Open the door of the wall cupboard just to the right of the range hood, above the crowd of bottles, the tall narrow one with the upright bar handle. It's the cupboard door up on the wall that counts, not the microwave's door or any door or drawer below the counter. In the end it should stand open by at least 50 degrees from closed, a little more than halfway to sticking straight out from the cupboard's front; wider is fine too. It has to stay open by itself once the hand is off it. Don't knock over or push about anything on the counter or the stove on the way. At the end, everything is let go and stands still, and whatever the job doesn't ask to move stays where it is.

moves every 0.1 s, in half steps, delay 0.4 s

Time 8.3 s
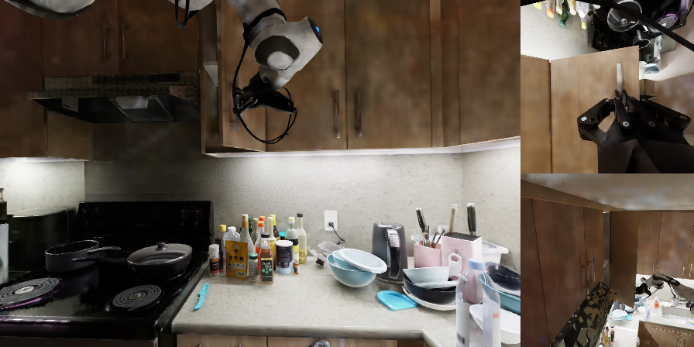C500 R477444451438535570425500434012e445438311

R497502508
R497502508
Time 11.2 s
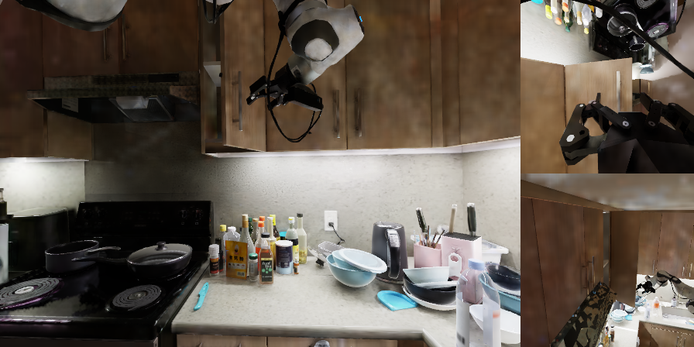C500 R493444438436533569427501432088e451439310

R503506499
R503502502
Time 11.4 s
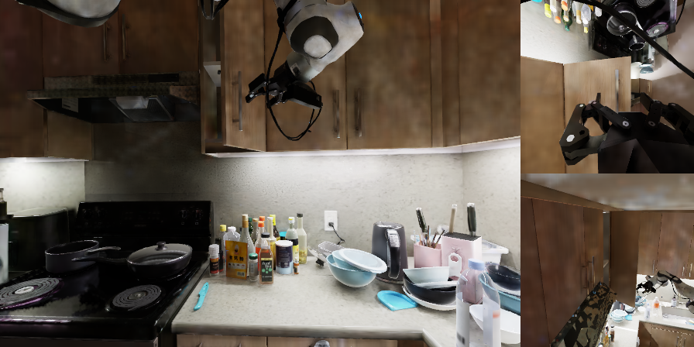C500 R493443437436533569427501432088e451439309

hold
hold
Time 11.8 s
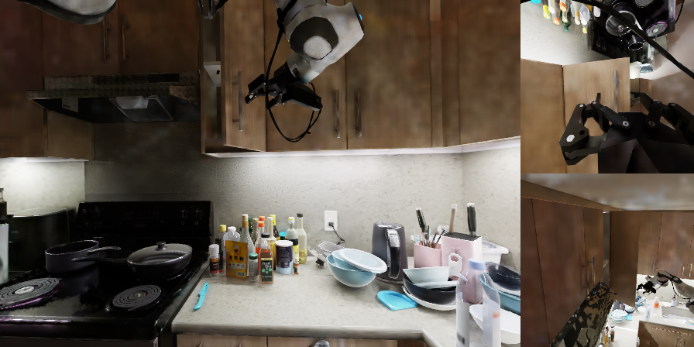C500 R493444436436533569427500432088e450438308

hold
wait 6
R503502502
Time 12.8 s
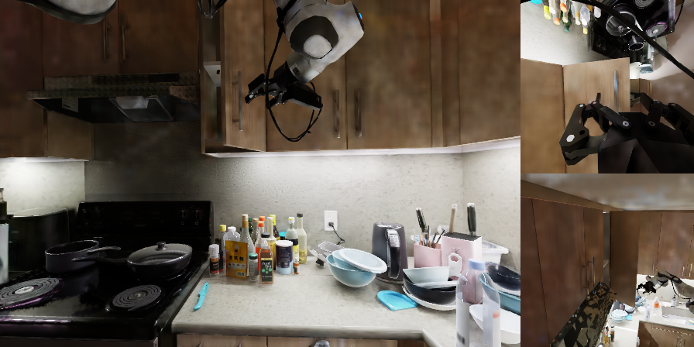C500 R493444436436533569427500432088e450438308

hold
hold
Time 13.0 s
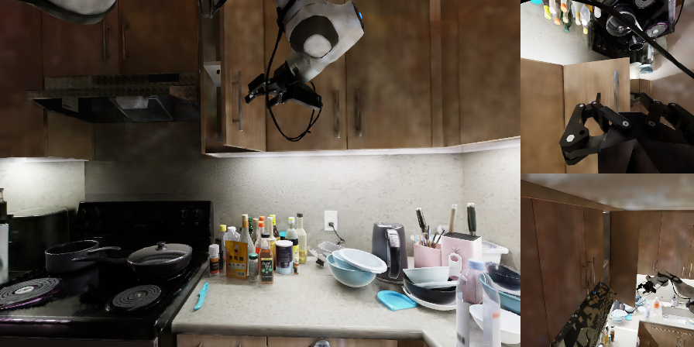C500 R493444436436534569427500432088e450438308

hold
hold
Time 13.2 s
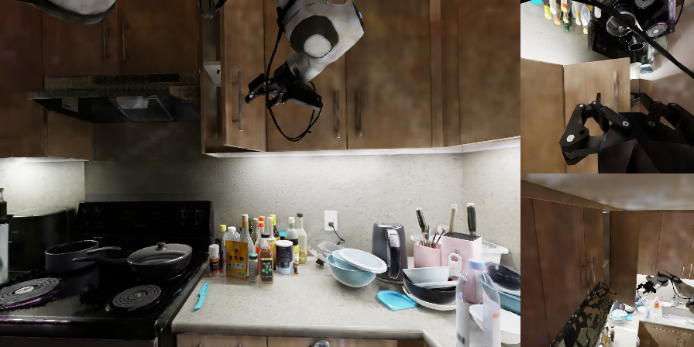C500 R493444436436534569427500432088e450438308

hold
hold
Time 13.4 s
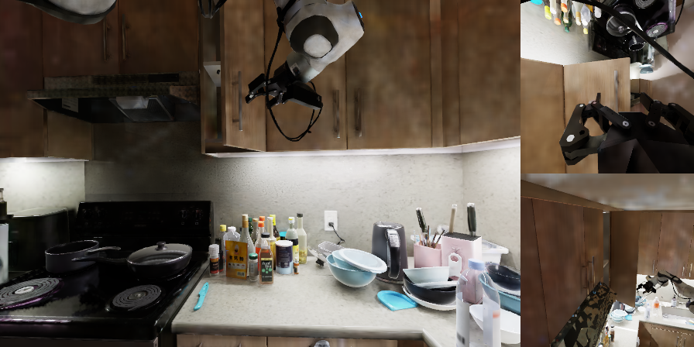C500 R493444436436534569427500432088e450438308

hold
hold
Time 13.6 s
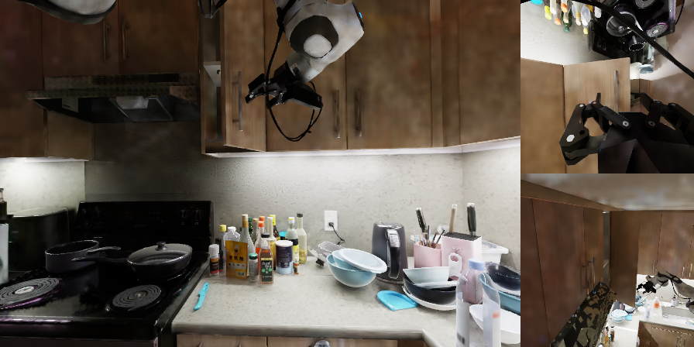C500 R493444436436534569427500432088e450438308

hold
hold
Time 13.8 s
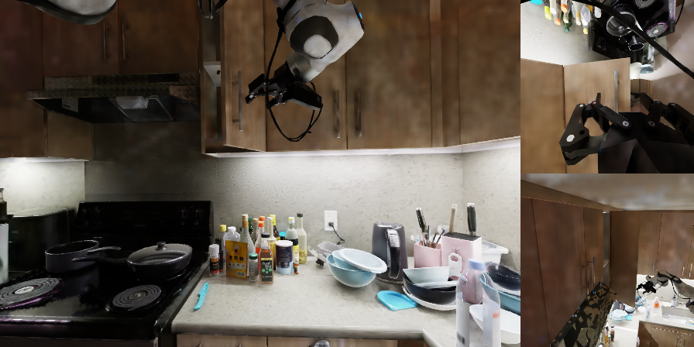C500 R493444436436534569427500432088e450438308

done
